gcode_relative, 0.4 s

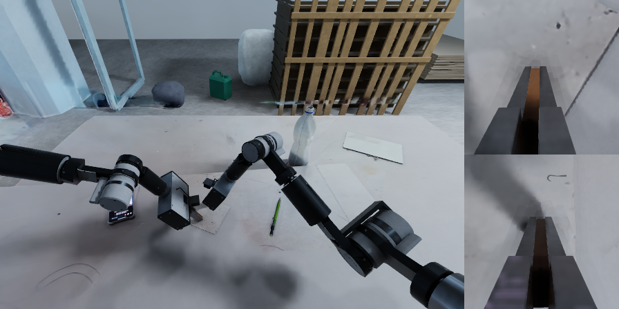R 610 77 18, 16 44 -88, 91 -42 -4, 0. L 547 106 18, 12 -45 -88, -98 -18 -4, 0. Base. Head 0 39. Camera 128 0 621, 77 0 -63, 0 -100 0

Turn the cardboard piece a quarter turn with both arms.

T1 G91 G1 X-0.6 Y-2.0 Z0.2 A0.6 B1.2 C-2.7 S0.0
T2 G91 G1 X1.9 Y2.1 Z-1.1 A0.6 B-1.7 C-3.2 S0.0
